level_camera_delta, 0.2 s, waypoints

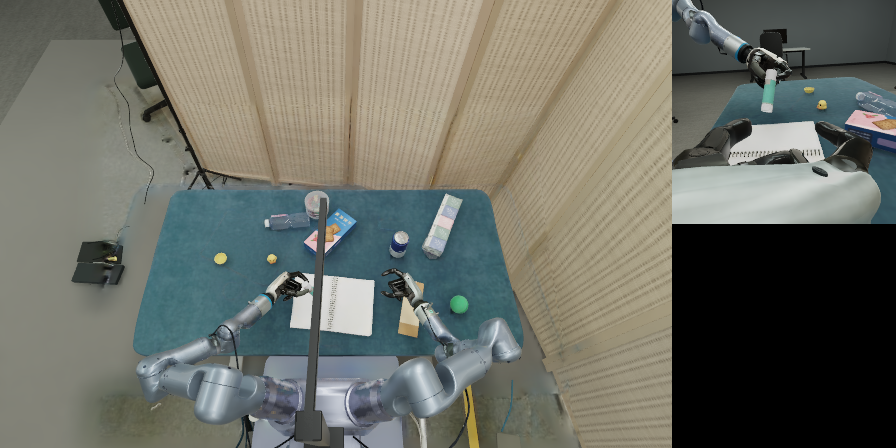R 161 1221 486, -100 -3 9, 9 5 100, 57, tips -5 95 119, -22 142 133, -26 79 87, -42 74 79, -59 69 77. L -98 1227 478, 100 9 1, -3 23 97, 23, tips 2 92 116, 21 117 144, 30 69 105, 44 68 91, 58 62 77. Camera 1384, 0 86 51, 100 0 0

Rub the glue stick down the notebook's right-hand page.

R483506505494499511498t500500500i500500500 L513495508492490485477t500500500i500500500
